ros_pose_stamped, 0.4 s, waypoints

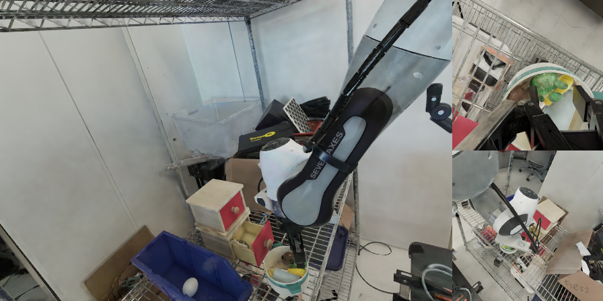R 583 -53 78, -3 1 -100, -57 82 3, 43. Camera 349 346 615, 66 -66 -36, -75 -61 -25
pose: {position: {x: 0.5834, y: -0.0529, z: 0.0777}, orientation: {x: 0.298, y: -0.955, z: -0.011, w: 0.014}}
gripper: {position: 0.0433}

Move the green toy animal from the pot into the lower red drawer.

pose: {position: {x: 0.5872, y: -0.0523, z: 0.0487}, orientation: {x: 0.288, y: -0.958, z: 0.000, w: 0.003}}
gripper: {position: 0.0430}
